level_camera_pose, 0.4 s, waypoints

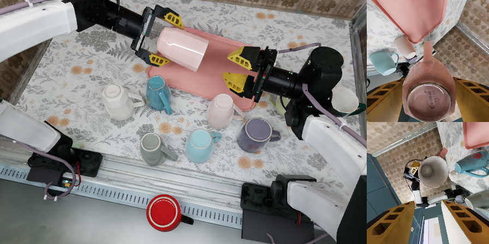R 106 456 344, -92 3 38, -9 95 -30, 45. L -28 465 422, 87 48 -8, 40 -61 68, 76. Camera 701, 0 91 41, 100 0 0
R527614336408503538491595470045 L493616356587548492540439568076

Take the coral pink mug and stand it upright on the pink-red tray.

R524613338408502539490596473046 L497606352594531488531432567035
